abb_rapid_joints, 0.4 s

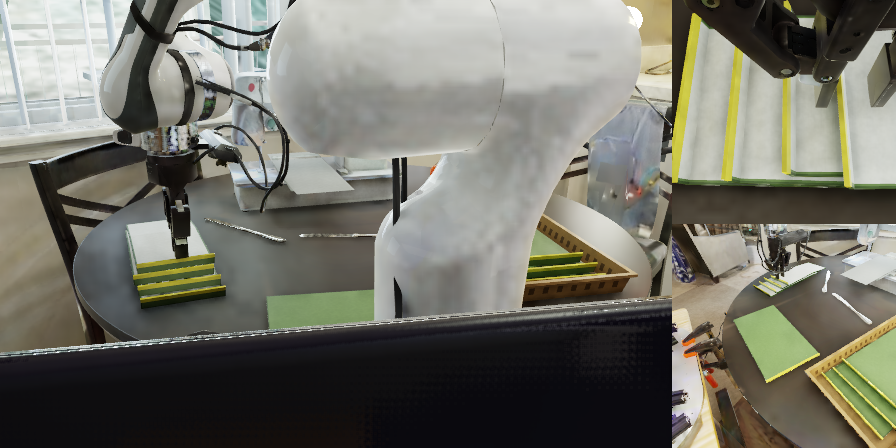R joints 10 36 15 -111 -15 146 -67, 562 258 50, 0 0 -100, 97 22 0, 27. Camera -407 143 433, 93 -14 -34, -15 -99 0
MoveAbsJ [9.9,36.4,15.0,-110.9,-15.3,146.4,-67.1], vmax, fine, tool0;
g_MoveTo 27.0;

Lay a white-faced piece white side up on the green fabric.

MoveAbsJ [10.2,37.2,14.8,-110.9,-15.5,147.1,-66.9], vmax, fine, tool0;
g_MoveTo 26.9;
